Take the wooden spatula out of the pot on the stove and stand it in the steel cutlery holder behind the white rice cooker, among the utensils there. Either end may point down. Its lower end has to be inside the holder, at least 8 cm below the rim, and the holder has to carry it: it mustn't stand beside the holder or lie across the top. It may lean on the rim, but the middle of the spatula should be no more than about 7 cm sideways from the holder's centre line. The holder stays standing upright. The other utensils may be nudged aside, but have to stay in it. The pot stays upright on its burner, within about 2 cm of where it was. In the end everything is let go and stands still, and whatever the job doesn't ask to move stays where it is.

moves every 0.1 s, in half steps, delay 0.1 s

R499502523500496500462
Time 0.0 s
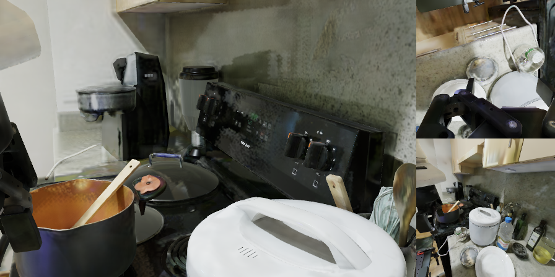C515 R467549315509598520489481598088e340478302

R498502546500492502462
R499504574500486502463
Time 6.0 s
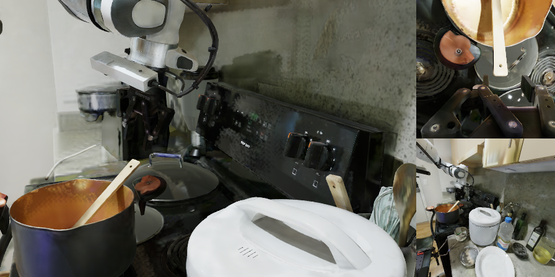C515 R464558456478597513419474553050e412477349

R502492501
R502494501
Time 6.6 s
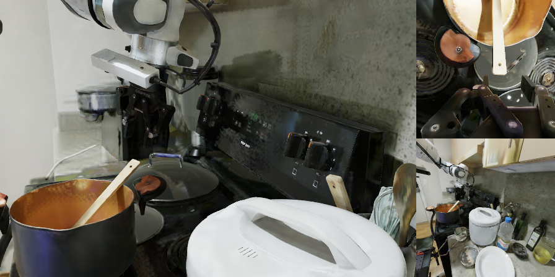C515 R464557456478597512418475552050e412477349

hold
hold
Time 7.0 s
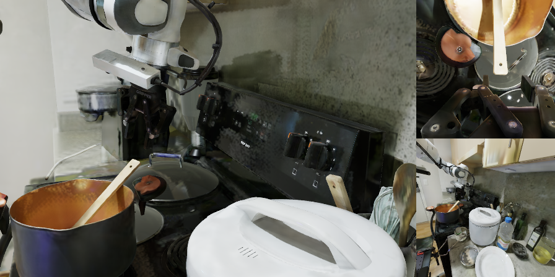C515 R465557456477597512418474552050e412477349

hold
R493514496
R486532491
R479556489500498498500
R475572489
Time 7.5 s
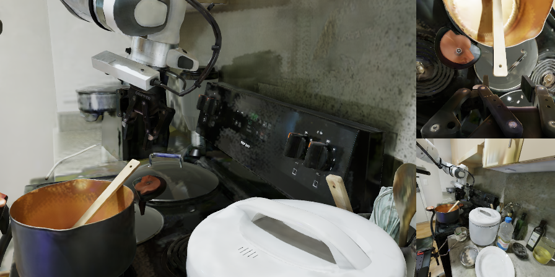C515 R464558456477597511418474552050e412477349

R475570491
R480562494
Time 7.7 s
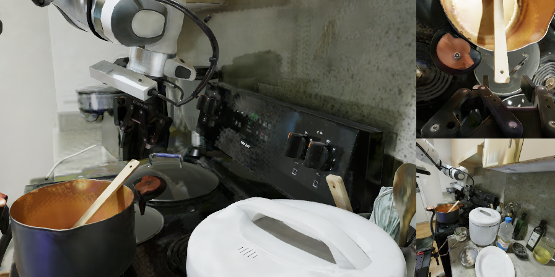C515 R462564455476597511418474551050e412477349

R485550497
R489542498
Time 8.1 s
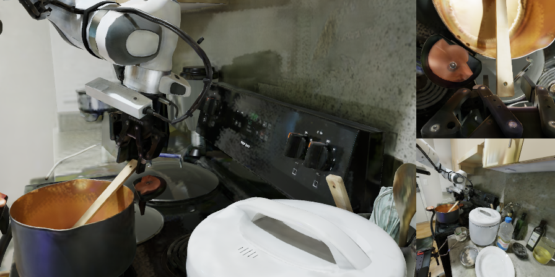C515 R460570455477597510418475551050e412477349

R495526503
R495524503
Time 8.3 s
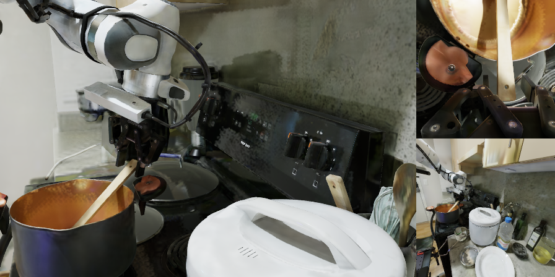C515 R459573455477597510418475551050e412477350

R495524505
R495526505
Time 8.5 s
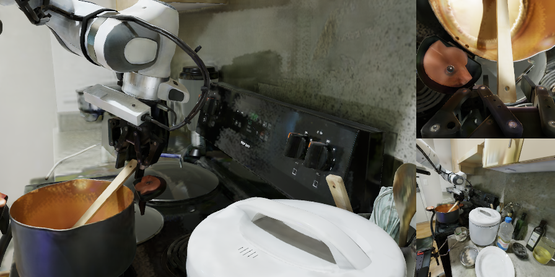C515 R459574455477597510418475551050e412478350

R495526503
R497522503
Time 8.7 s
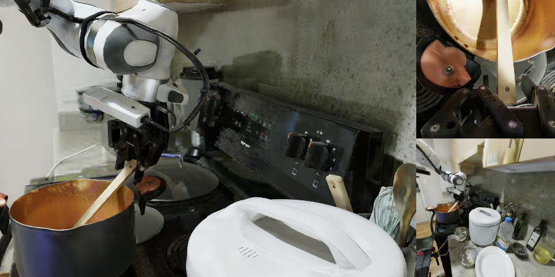C515 R459575455477597510418475551050e412478350

R499516502
R499512502
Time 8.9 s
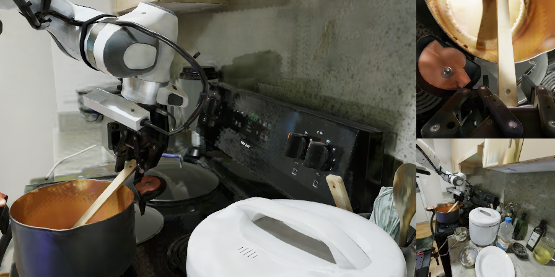C515 R459576455477597510418475551050e413478350

R499510502
R499510502
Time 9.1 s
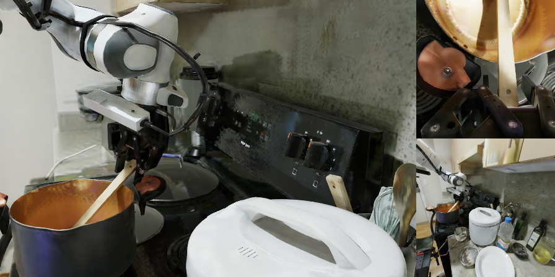C515 R459576455477597510418475551050e413478350

R499510502
R498508500
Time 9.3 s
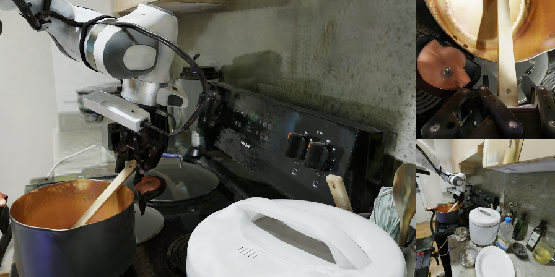C515 R459576456477597511418475551050e413478350

R499504496
R501500496
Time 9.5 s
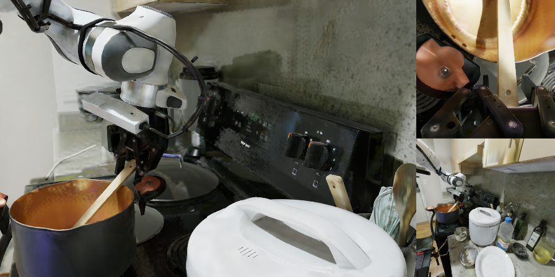C515 R458577456478597511418475551050e412478351

R501496496
R501494496
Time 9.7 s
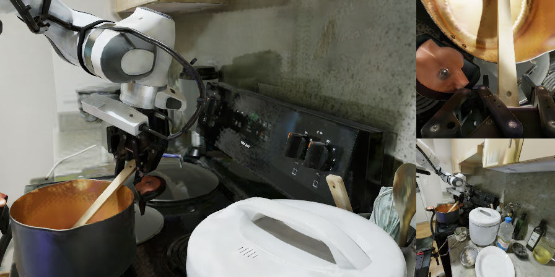C515 R458578456478597511418475551050e412478351

R499494496
R499494496
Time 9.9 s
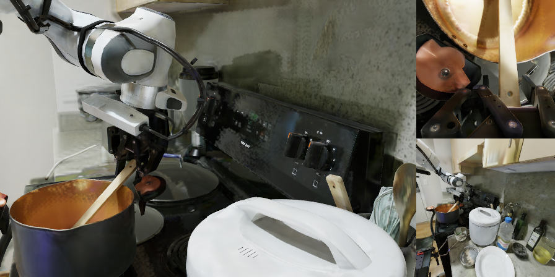C515 R459578456478597511418475551050e412478351

R497494497
R497494497
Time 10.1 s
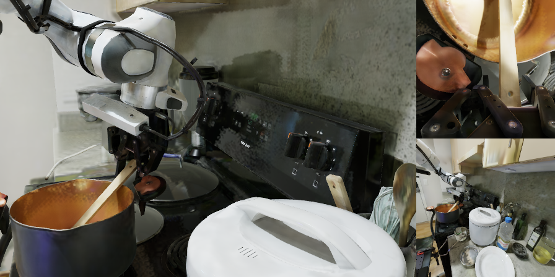C515 R459578456478597511418475551050e412478351

R497496497
R497498497
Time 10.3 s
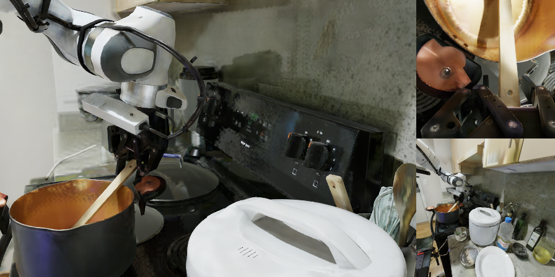C515 R459577456478597512418476551050e412478350

R497500497
hold
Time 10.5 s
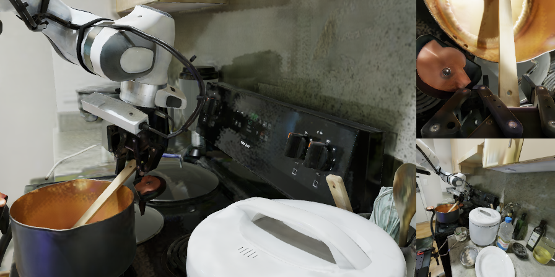C515 R459577456479597512417476551050e412478350

hold
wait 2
R498500500500500502460
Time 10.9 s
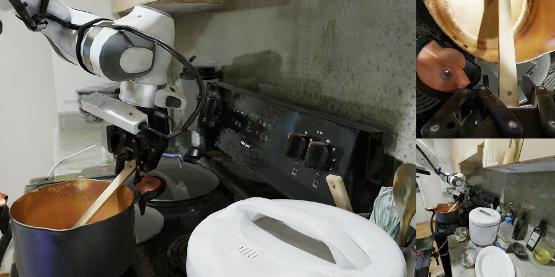C515 R459577456478597511417476551050e412478350

R498500500500500502460
R498500500500500502460
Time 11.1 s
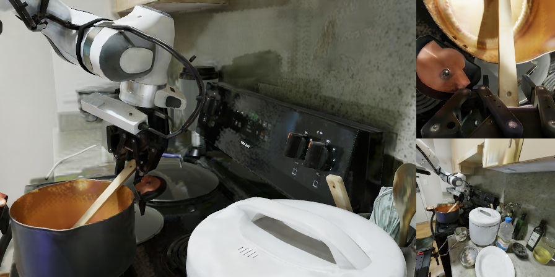C515 R459577455478597511418476551042e412478350

R499498502500500502466
R499498502500500502473
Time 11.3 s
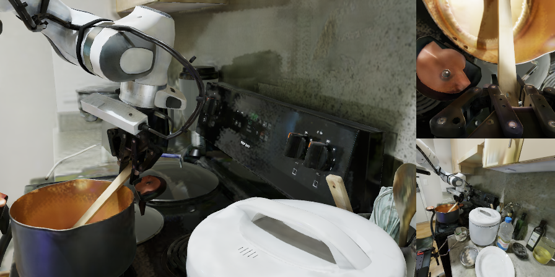C515 R459577455478597511418475551027e412478350

R499498502500500500473
R500498502500500500473
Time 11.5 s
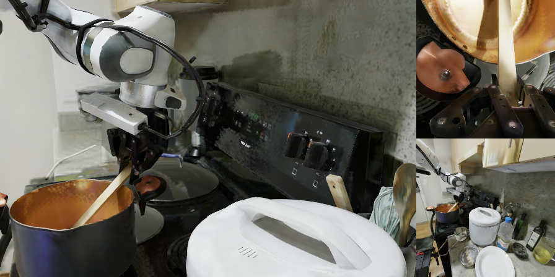C515 R458577455478597512418475551027e412478350

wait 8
R503478505
R505456511
R510414516501504498490
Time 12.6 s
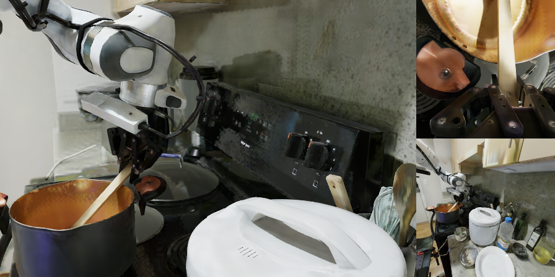C515 R459576456478597512418475551027e412477350

R515382519501508496490
R519362512502514491490
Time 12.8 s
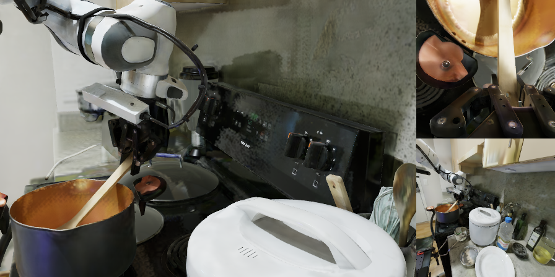C515 R459570457478597513418475551027e411477350

R521354501501518487490
R527358483502524483490
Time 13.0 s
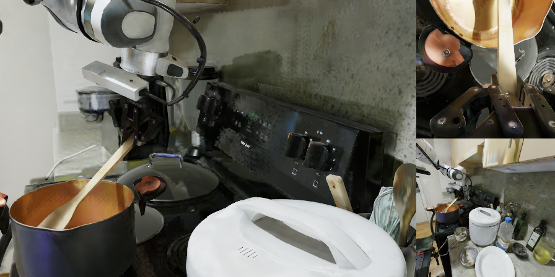C515 R460559459480597515419475552027e410476348

R535366465501528479490
R543376447500534475490
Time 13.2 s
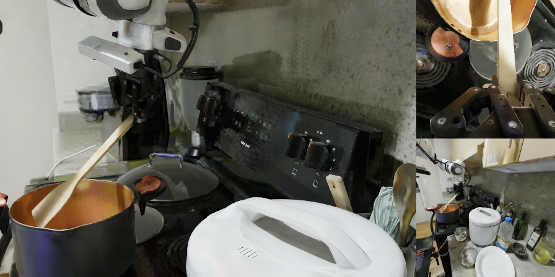C515 R462547458484597518420477556027e407474345

R547382436502538473490
R551394428503540470490
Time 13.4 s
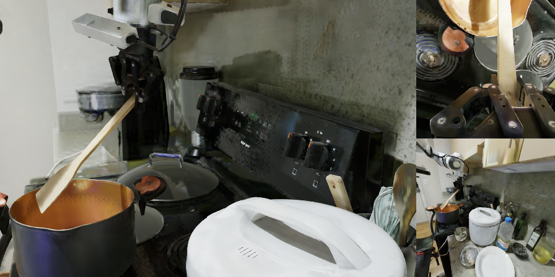C515 R465536455491597521424480562027e404471341

R554406424505542468490
R558424425505544468490
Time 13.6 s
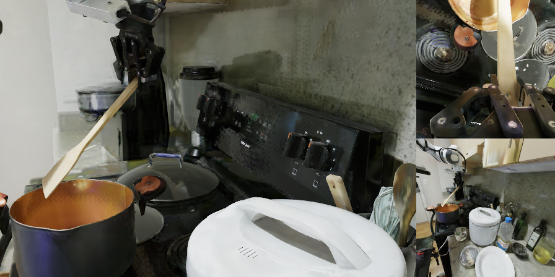C515 R468527451499597522429484568027e400469337

R564436430508546465490
R567450435508546465490
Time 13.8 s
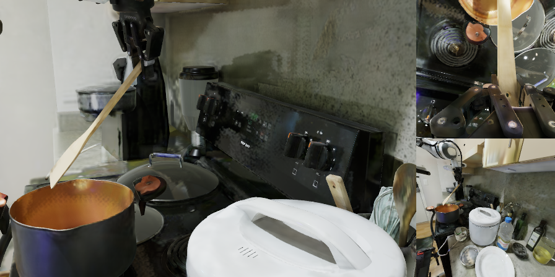C515 R472519446509597524435488575027e396467333

R568460439508546465490
R571468444509544467490
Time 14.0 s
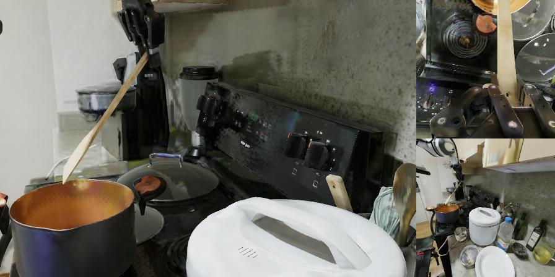C515 R477514441520595524443491581027e392466329

R572472448511544467490
R574474450511544467490
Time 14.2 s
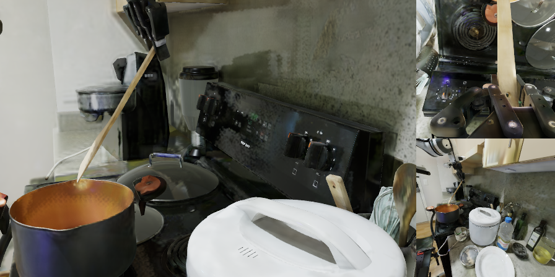C515 R482511437529593524451493587027e390465326

R573478452510542465490
R572480455510542465490
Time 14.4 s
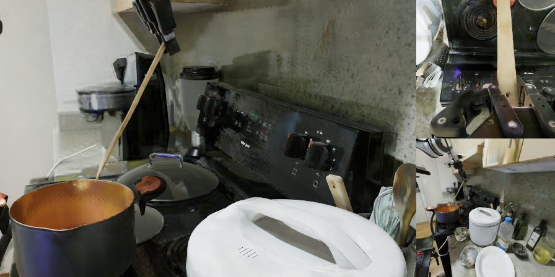C515 R487508434539589522461494592027e388465325

R570482457512542464490
R549490472509530475490
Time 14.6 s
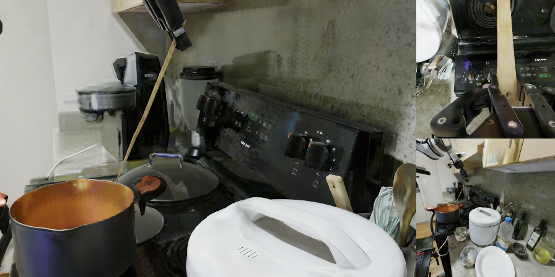C515 R493506430548585519470495595027e387465323

R544492475509526477490
R542490478507524478490
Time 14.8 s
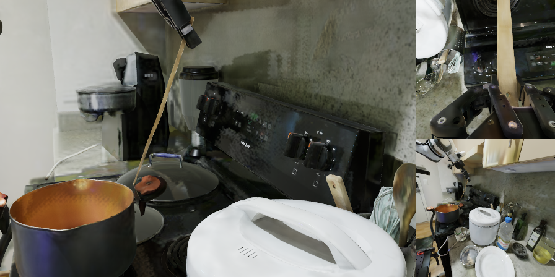C515 R497505427554582517478495597027e387465323

R544488479509526475490
R530492487506518480490
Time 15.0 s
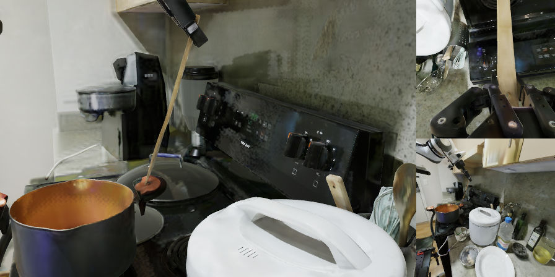C515 R500504426559579515484494598027e386465323

R526494490506516482490
R522496491505514485490
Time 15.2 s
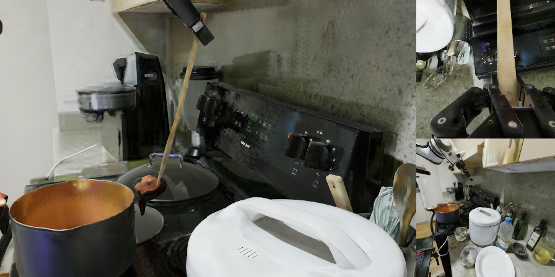C515 R502504424562577513488493599027e386465323

R524494490505512485490
R523496493505512485490
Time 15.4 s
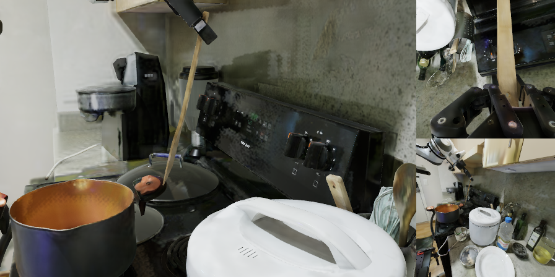C515 R504503423565575511492493599027e386465323

R519496495503510487490
R520498497503508487490
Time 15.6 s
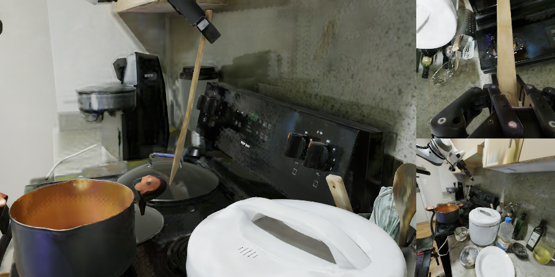C515 R505503422567574509494492600027e386465323

R520498497503508487490
R520498497503508487490
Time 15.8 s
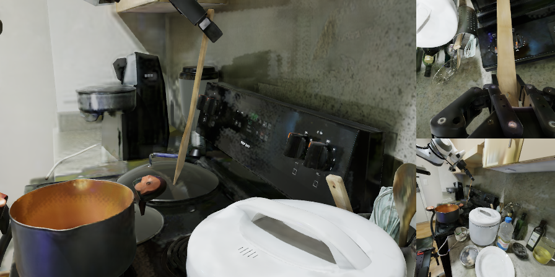C515 R506502421568573508496492600027e386465323

R517500502504506489490
R512502506504504491490
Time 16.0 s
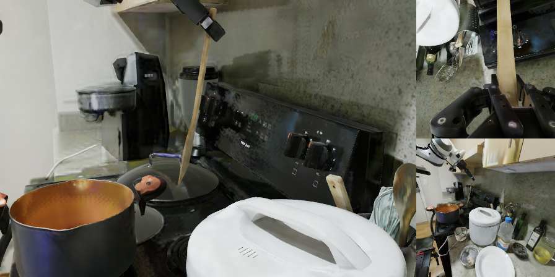C515 R507502421569572507498492600027e386465323

R510504508502502491490
R508504508502502491490
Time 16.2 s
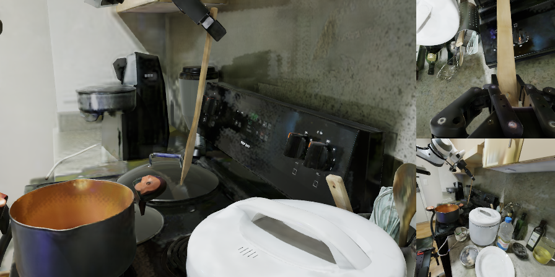C515 R508502420570571507499491600027e386465323

R508504508503500493490
R508504508503500493490
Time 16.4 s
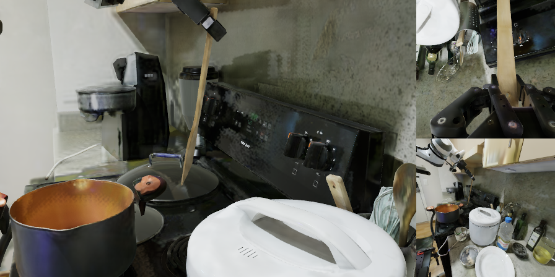C515 R508502420570571507499491600027e386465323

R506504507
R505502505
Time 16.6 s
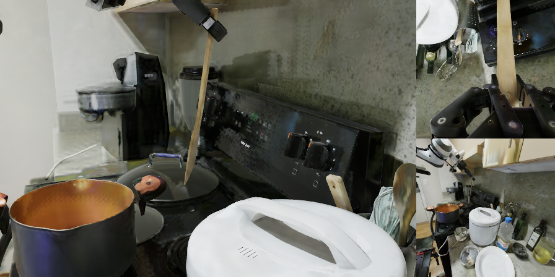C515 R508502421571570507499491600027e386465323

R503502503
hold
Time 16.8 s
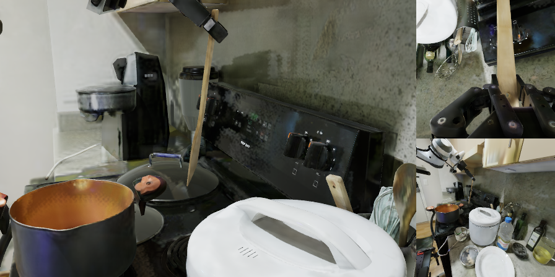C515 R508502421572569507499490600027e386465323

hold
hold
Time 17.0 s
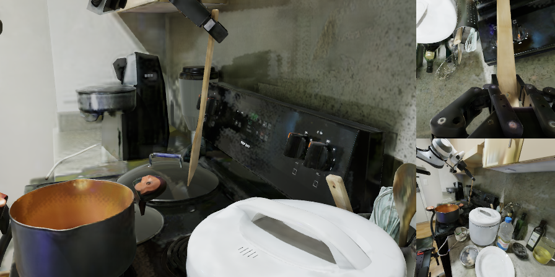C515 R508502421572569507499490600027e386465323

hold
R508496498497506497490
R513494493494514493490
R523492486491526488490
